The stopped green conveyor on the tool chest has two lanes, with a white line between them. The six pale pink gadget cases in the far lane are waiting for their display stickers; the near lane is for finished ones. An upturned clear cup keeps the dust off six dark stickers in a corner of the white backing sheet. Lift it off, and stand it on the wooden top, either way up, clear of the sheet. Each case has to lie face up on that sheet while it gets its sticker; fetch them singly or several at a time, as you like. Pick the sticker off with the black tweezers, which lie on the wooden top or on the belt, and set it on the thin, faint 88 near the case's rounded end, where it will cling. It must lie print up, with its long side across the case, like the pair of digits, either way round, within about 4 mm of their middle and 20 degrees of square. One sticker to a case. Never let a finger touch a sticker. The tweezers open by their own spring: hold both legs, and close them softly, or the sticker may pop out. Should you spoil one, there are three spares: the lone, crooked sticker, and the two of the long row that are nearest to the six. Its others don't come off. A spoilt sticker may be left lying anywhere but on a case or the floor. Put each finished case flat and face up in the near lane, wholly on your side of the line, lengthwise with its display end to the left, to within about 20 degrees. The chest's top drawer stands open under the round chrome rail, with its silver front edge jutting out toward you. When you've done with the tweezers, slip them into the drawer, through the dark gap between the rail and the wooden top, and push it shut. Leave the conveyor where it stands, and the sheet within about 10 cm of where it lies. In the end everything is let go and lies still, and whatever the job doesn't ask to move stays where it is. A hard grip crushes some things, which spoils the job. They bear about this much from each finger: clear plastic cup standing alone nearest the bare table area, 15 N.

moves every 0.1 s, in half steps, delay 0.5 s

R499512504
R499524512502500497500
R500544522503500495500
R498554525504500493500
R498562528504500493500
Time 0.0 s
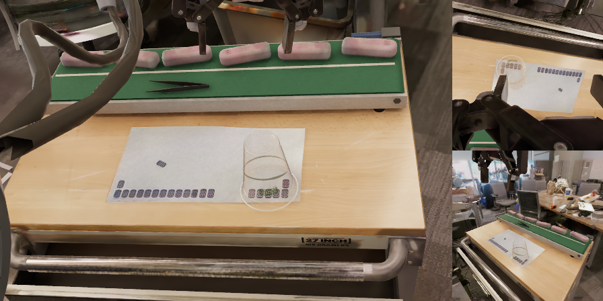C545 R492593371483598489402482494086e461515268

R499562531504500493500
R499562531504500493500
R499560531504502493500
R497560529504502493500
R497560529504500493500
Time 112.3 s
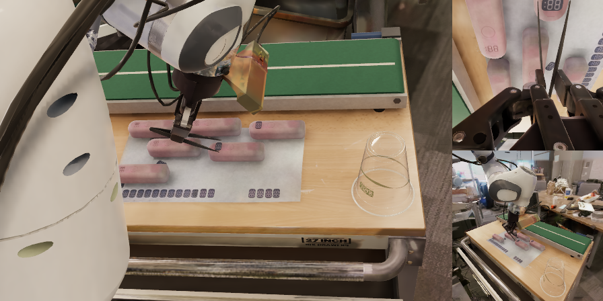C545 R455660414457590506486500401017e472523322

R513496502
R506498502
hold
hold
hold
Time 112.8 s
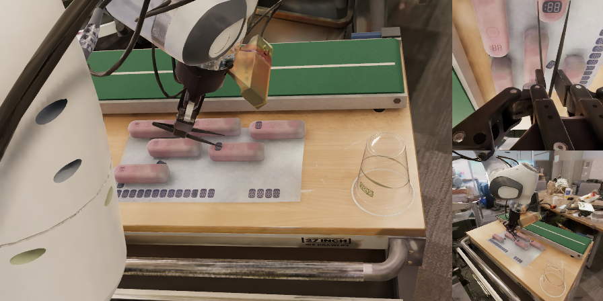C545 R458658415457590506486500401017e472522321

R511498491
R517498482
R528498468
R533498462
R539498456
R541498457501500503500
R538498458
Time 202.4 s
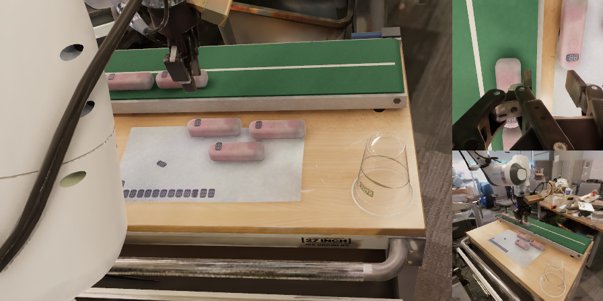C545 R464654436501600500485500401041e466529335

R509512487500498500500
R506506492
R504506493
R504510493
R504512493
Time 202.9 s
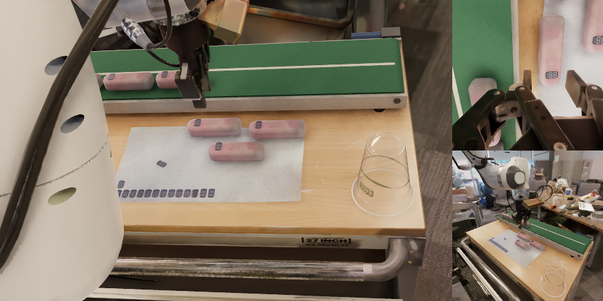C545 R467658430500600500485500401041e467527331

R504512493
R503508495
R501504498
hold
hold
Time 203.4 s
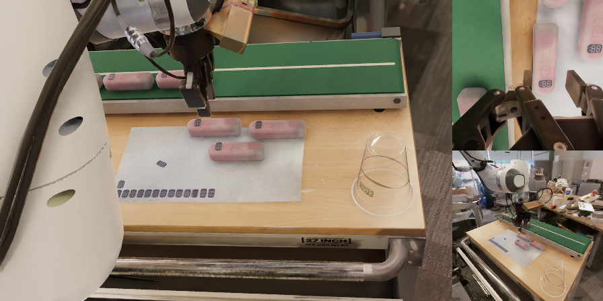C545 R468660428501600500486500401041e467527331

hold
R501510503
R501520503
R501534503
R502540501
R502538501
R501534503
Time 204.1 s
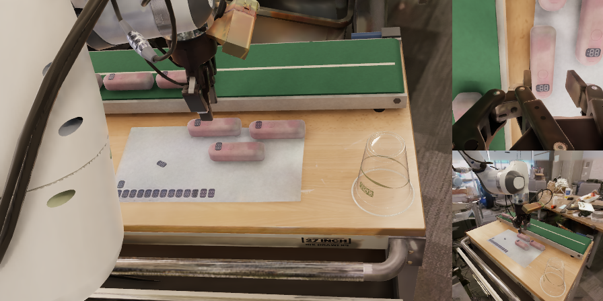C545 R468662427501600500486500401041e468528332

R499522502
R501514503
R501506503500500500460
R501504503500500500460
R499502502500500500462
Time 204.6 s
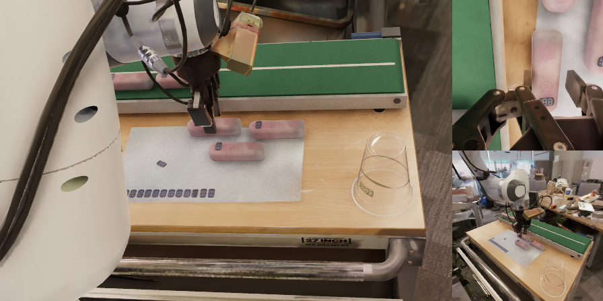C545 R469670427500600500486500401041e469530335

R500502500500500500470
R500502500500500500470
R500502500500500500470
hold
hold
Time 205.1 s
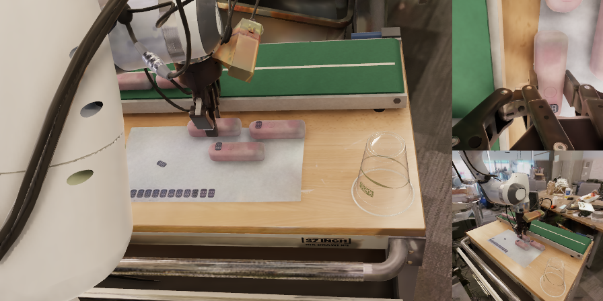C545 R469672427500600500486500401030e469531336

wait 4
R500488500
R500476500
R500452500
R499436497
R498432496
R499440494
R501452496
R499460497
R499478497
R498490496
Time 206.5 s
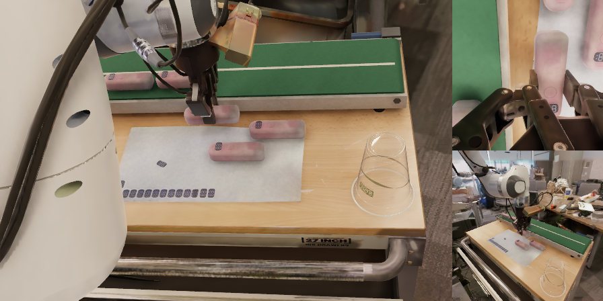C545 R469660428500600500486500401030e468527332

R499496497
R498494499
R498494499
R498494499
R501496498
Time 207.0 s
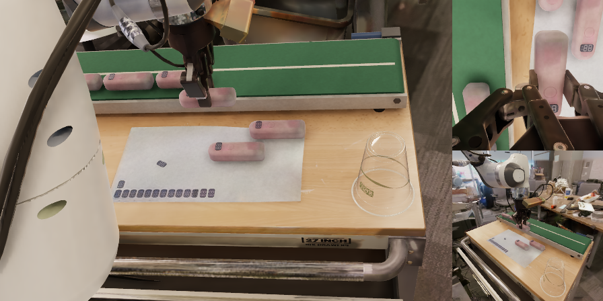C545 R469654428500600500486500401030e467525328

R501496498
hold
hold
hold
hold
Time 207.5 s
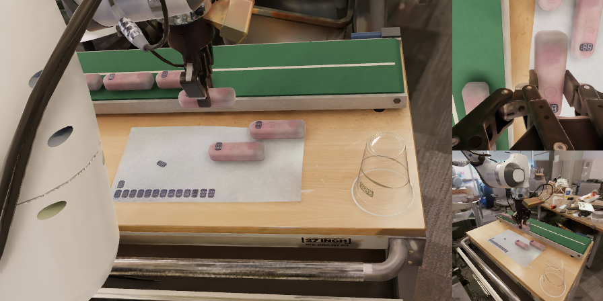C545 R469654428500600500486500401030e467525328

hold
R506500509
R513500521
R524500540
R530502552
R534502557
R534500557
R520500535
R516506530
R517510528
